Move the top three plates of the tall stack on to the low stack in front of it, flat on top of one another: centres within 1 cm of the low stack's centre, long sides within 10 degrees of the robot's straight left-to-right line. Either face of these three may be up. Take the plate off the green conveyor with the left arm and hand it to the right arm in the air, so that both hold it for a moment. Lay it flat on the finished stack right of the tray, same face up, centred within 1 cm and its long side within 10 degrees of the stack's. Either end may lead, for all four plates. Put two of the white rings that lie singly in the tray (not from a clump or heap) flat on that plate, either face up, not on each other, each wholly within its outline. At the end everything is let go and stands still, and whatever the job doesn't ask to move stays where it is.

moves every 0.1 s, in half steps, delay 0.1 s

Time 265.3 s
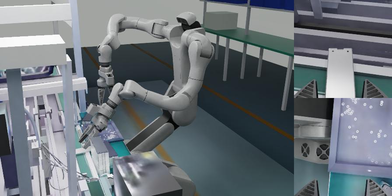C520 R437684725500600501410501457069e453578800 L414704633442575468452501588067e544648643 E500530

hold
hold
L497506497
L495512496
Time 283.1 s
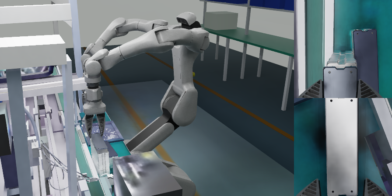C520 R404704759501600501400501505063e458584809 L438678607499600499593501536049e513554622 E500530

hold
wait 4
R507500494499498502500 L507502514
R515500491499496502500 L513502527500498500490
R527502481500490500500 L519500543499496502490
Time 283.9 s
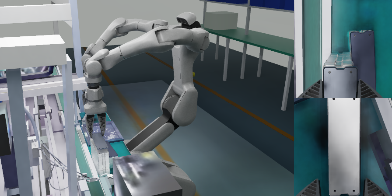C520 R406705759501600502400501504063e458584810 L439679609500600499593500536049e513553622 E500530

R535504473500486500500 L525498554499494502490
R541504469499484502500 L530498563
R547506472499484502500 L528498562500496500490
R547506472500484500460 L521502554
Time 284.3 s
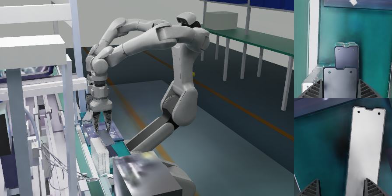C520 R414705754501600501400501494063e458584810 L445679621500600500592500539049e516550620 E500530

R545506471500482500460 L515506543499496502490
R540506467499482502469 L505524524
R540506462499482502495 L496538509
R537506459500482500500 L491558501
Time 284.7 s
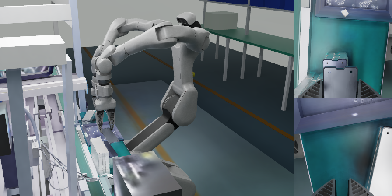C520 R422707748501600501401501483016e458584810 L448682628499600500591501541049e517550620 E500530

R536506456500482500500 L486568496
R529506451500482500500 L483562495
R525504445500482500500e485514468 L481552494
R522502442499482502500e485516463 L484534498
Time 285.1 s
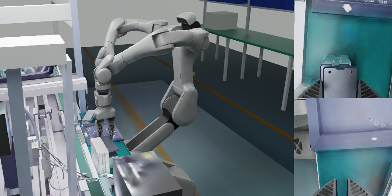C520 R428707738500600501405500470014e455585804 L446695627500600500591500541049e513557621 E500530

R531508448500484500500 L492522499
R527506446500482500500 L492510499
R521504444500482500500 L490506498
R519502443500482500500 L490504498499500502519
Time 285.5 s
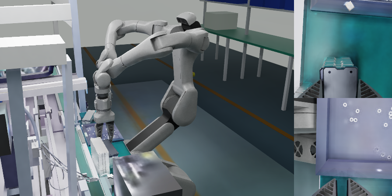C520 R433708729500600502408501461014e453586798 L446698627500600500591500541049e511560622 E500530

R521502439500482500500 L490502498499502502519
R522502438498482499500 L490500498499502502518
R524504438498482499500 L492500499499500502505
R524504438498482499500 L494488498
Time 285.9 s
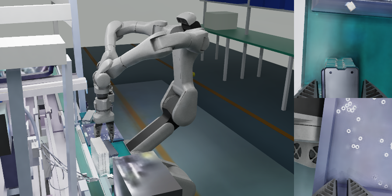C520 R436709719499600502413501451014e450587789 L446698627500600500591500541065e511560622 E500530

R524504438498482499500 L494476498
R523502440498482499500 L496450498
R524502443498484499500 L498430499
R517500459498488499500e499512471 L496446498
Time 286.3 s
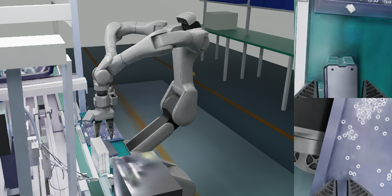C520 R440710707499600502420500440014e449588779 L445690627500600500591501541065e512556622 E500530

R514502467498490499500 L494450498
R516506468501490498500 L498444499
R513512473501492498500 L494450489
R508516480 L491466479499502502500e512490492
